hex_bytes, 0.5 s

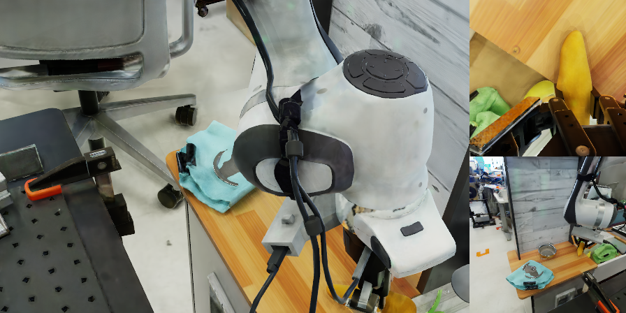R 171 619 447, 13 99 4, 42 -9 90, 25. Camera 633, 0 65 76, 100 0 0

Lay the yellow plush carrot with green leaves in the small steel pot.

8717E55A67C481196DFFE
